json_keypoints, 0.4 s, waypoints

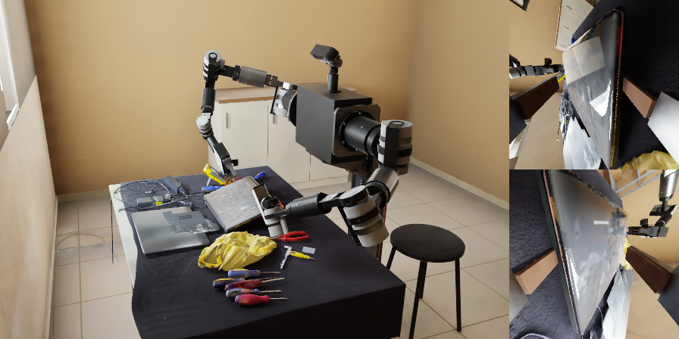R 367 -156 91, -19 85 -49, 27 53 81, 74. L 360 153 95, -23 -87 -44, -24 49 -84, 74. Camera 947 1677 837, -32 -88 -34, -94 34 0
{"right": {"points": [389.2, -257.6, 150.7, 354.0, -180.5, 53.5, 379.2, -130.9, 129.2]}, "left": {"points": [388.2, 256.7, 147.7, 349.2, 175.9, 55.2, 371.5, 129.7, 133.9]}}

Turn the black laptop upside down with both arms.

{"right": {"points": [402.5, -268.0, 153.0, 361.2, -179.5, 69.0, 396.6, -139.5, 145.9]}, "left": {"points": [400.3, 266.8, 149.8, 356.2, 175.7, 70.0, 389.9, 138.3, 149.4]}}
